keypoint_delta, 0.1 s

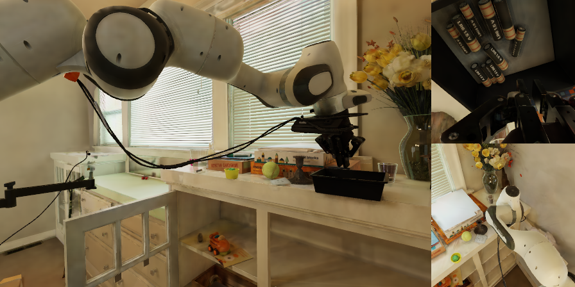R 377 85 623, 35 89 28, -49 -8 87, 15. Camera 164, 0 3 100, 100 2 0

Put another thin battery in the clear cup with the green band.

R499509500502502490501501499
